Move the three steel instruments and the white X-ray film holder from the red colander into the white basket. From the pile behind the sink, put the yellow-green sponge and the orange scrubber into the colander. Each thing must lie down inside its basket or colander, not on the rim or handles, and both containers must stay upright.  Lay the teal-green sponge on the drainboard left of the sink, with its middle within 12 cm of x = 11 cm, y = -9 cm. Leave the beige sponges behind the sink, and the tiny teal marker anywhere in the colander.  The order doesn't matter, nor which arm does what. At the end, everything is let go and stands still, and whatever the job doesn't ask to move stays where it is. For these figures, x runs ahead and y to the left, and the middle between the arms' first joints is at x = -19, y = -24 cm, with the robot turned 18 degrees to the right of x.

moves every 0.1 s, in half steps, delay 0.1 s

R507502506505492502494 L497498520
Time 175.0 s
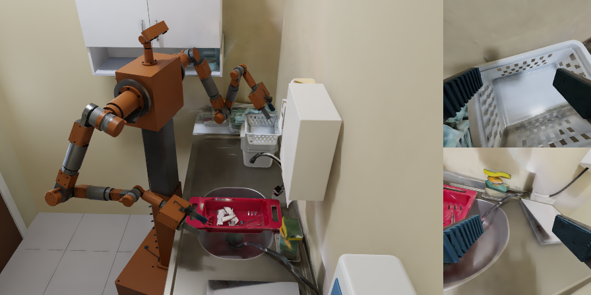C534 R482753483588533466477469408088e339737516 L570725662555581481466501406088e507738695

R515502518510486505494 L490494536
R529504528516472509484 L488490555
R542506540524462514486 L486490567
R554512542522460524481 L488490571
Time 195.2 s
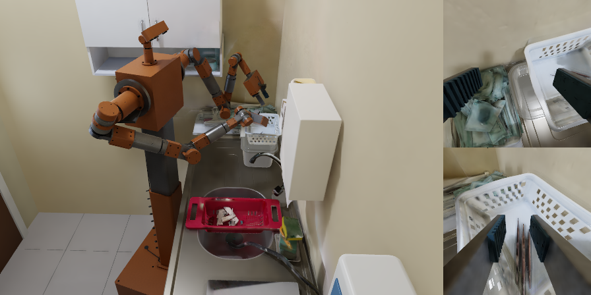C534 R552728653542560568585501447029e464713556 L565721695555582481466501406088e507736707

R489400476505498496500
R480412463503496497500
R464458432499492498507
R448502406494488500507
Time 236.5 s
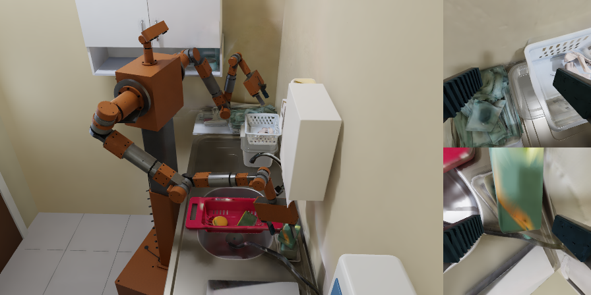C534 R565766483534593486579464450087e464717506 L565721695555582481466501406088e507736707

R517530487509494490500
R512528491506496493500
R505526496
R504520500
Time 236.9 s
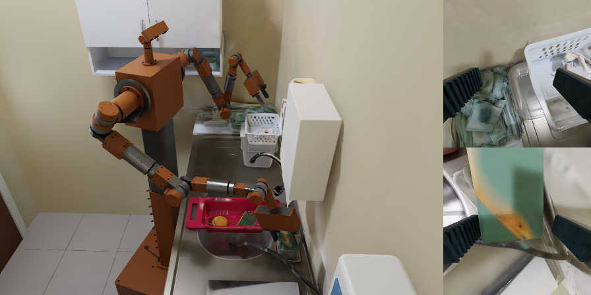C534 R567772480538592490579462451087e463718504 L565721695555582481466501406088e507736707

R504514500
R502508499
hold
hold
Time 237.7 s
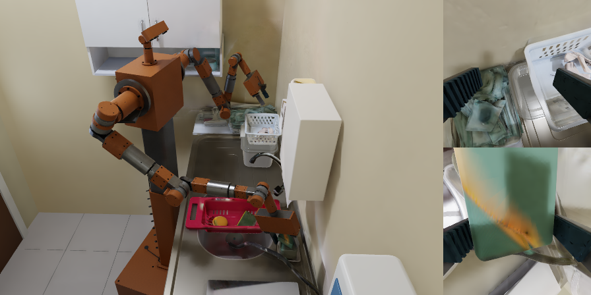C534 R567774480538592490579462451082e463718504 L565721695555582481466501406088e507736707

R495500504500500500491
R496502501500500500460
R498500501500500500460
R500500500500500500460
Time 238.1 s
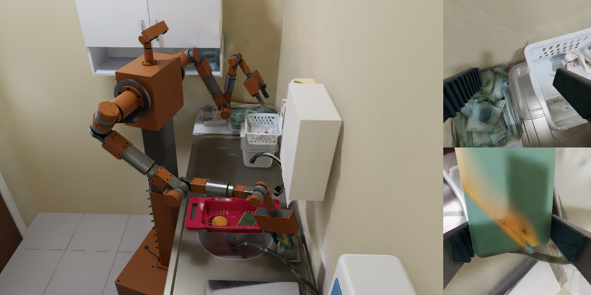C534 R566774481538592490579462451071e462719505 L565721695555582481466501406088e507736707

R500500500500500500460
R500500500500500500460
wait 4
R496490501
R492482501
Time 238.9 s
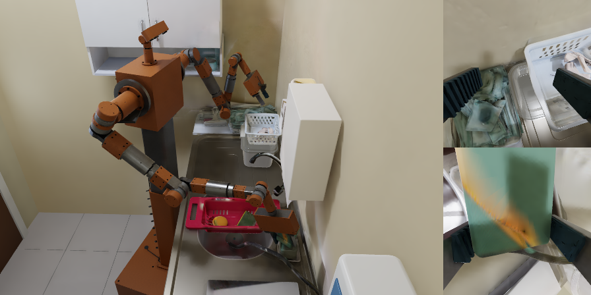C534 R566774481538592490579462451071e462720505 L565721695555582481466501406088e507736707

R481472505
R469464507
R437476519
R404488529
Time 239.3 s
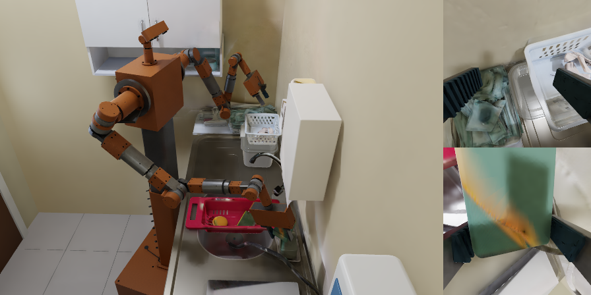C534 R560767484539592491579462452071e458724506 L565721695555582481466501406088e507736707

R400496554499492503490
R404500576499486503490
R425498596501480502490
R438500610501474502490
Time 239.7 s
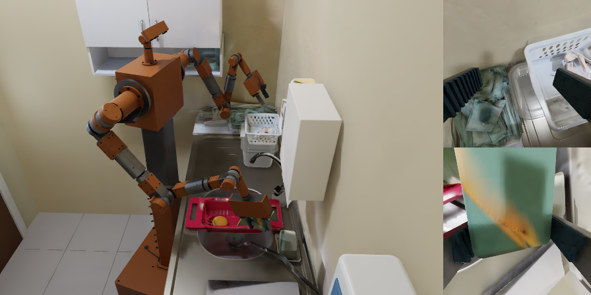C534 R537767499537593494584464459071e444737512 L565721695555582481466501406088e507736707

R446498614501472502490
R446498614500472504490
R449498615499472503490
R450498619501470502490
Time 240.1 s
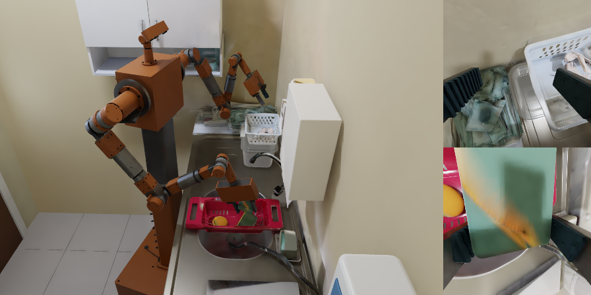C534 R527765521536593501590465476071e437742520 L565721695555582481466501406088e507736707

R452500620501470502490
R456502618501472502490
R459502621500472504490e490504536
R462502623500472504490e494502536
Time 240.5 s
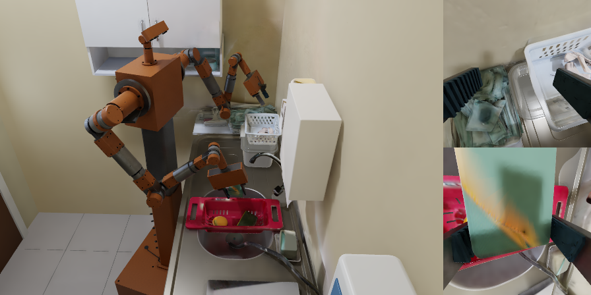C534 R517766547533594509594467497071e432744530 L565721695555582481466501406088e507736707

R466504621501472502490
R466504623501472502490
R468506622499472503490
R471506624499470503490
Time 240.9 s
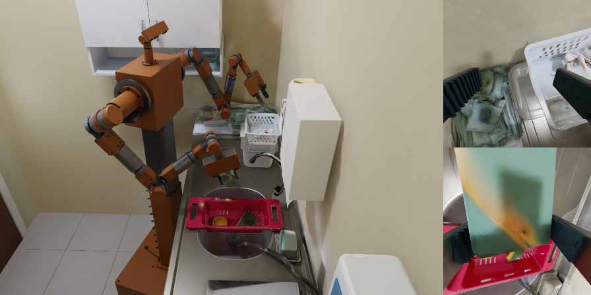C534 R510766574528595515594469517071e431744540 L565721695555582481466501406088e507736707

R469506624501470504490
R470504626501472504490
R471508624501472502490
R472512621501472502490
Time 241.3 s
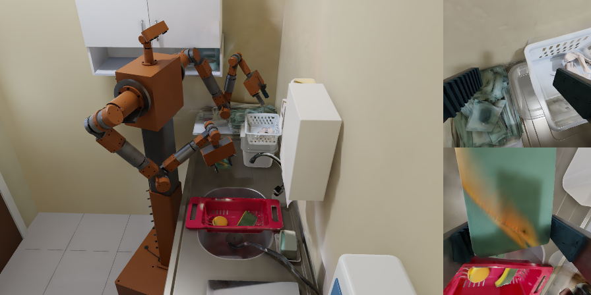C534 R503768601522595521588471537071e432741551 L565721695555582481466501406088e507736707

R478528597499480503490e509486531
R488544577499486503490e506492517
R494550547499492503490
R500542528
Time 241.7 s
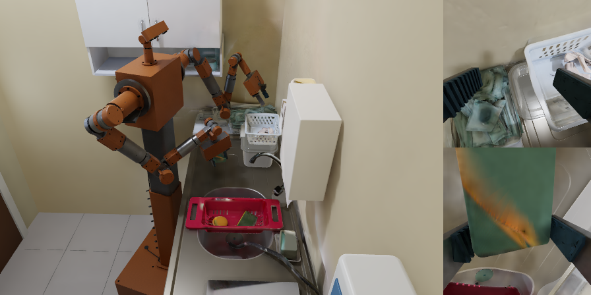C534 R499776621517596524583473549071e432739559 L565721695555582481466501406088e507736707

R499534515
R499528509
R500522506e507502489
R501516504e510500486
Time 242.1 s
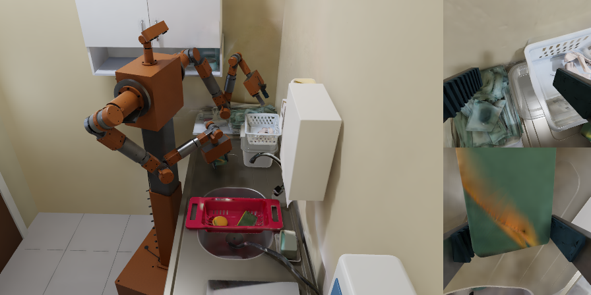C534 R499782625517596524582473550071e431739559 L565721695555582481466501406088e507736707

R503508501500498500518
R500502500500498500518
R500500500500500500513
hold
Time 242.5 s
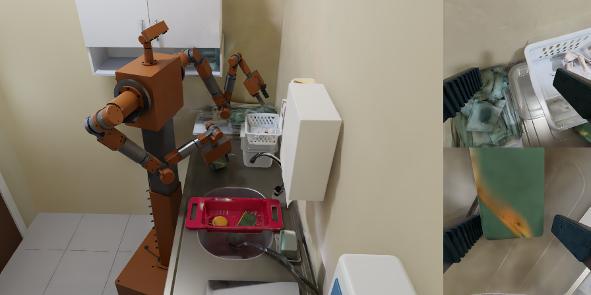C534 R499784625516596524582473550087e432739558 L565721695555582481466501406088e507736707

hold
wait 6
R499492496
R496482495
R495468491
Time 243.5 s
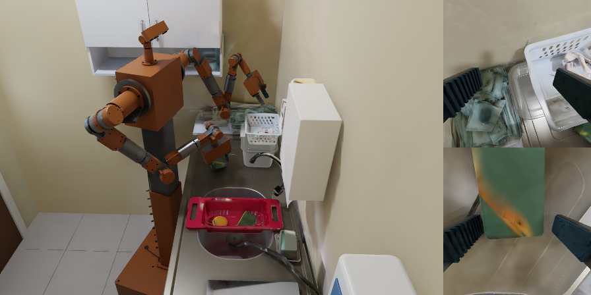C534 R499783625516596524582473550087e432739558 L565721695555582481466501406088e507736707

R494456489
R491436480
R488420468e527494481
R491426463e530492476
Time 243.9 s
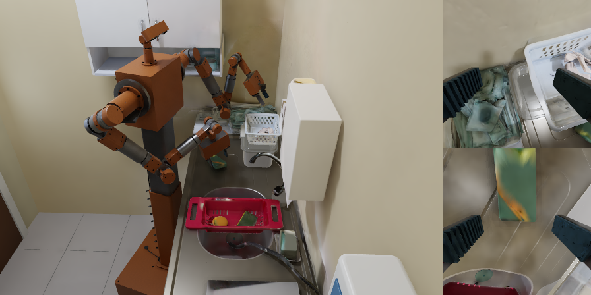C534 R496769620516596524582474551087e435738557 L565721695555582481466501406088e507736707

R492434462
R494454472
R498470482
R499486492
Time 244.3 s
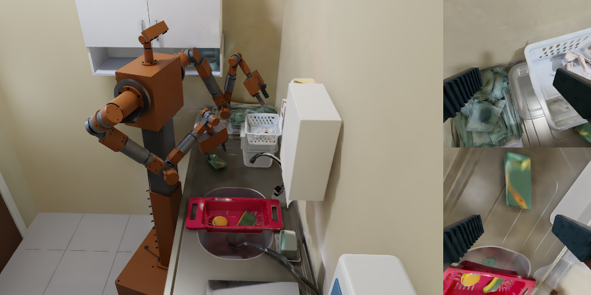C534 R494759614516596524582473551087e439737554 L565721695555582481466501406088e507736707

R502496499
hold
hold
hold
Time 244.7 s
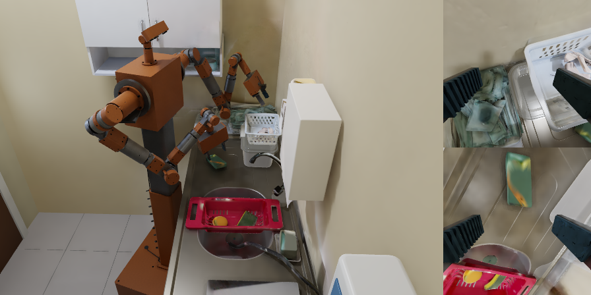C534 R495758614517596524582473551087e439737554 L565721695555582481466501406088e507736707

hold
hold
hold
hold
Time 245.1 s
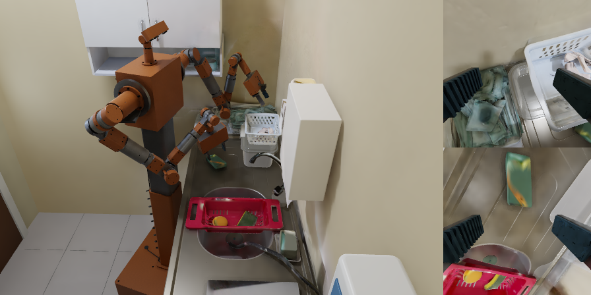C534 R495758614517596524582473551087e439737554 L565721695555582481466501406088e507736707

hold
hold
hold
hold
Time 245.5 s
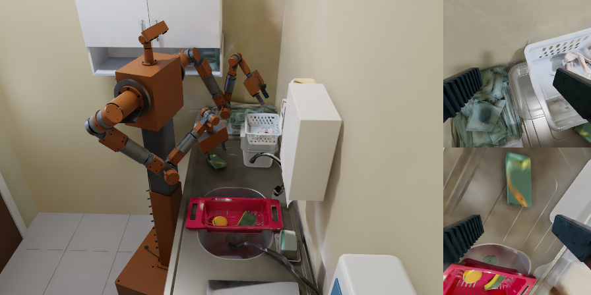C534 R495758614517596524582473551087e439737554 L565721695555582481466501406088e507736707

hold
hold
hold
hold
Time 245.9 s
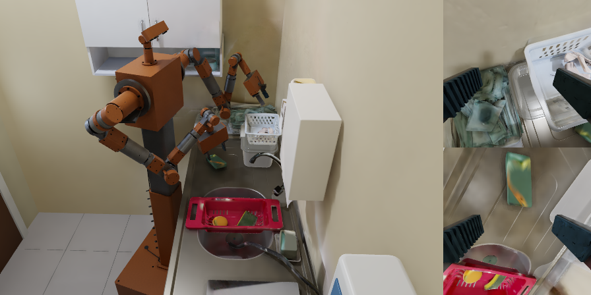C534 R495758614517596524582473551087e439737554 L565721695555582481466501406088e507736707

done
